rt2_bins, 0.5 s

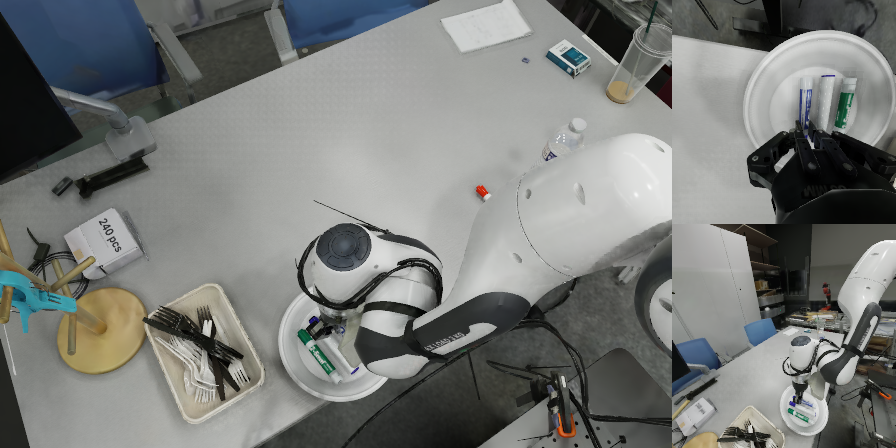R 501 130 20, 0 1 -100, -13 99 1, 17. Camera 277 276 934, 40 -24 -89, -53 -85 0

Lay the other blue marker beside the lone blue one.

0 129 129 127 128 128 127 164
